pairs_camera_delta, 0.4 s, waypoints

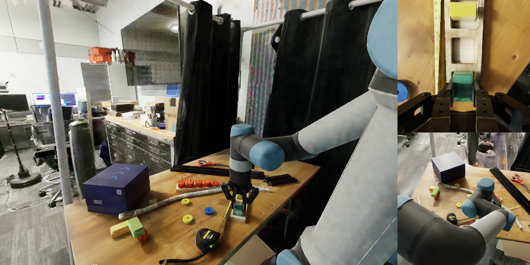R 148 271 656, 2 97 25, 95 7 -32, 23. Camera 461, -1 -97 -24

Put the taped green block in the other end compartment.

position x=+0 y=-17 z=-5 rotation rx=-0.5 ry=+0.1 rz=+0.4 grip=+14
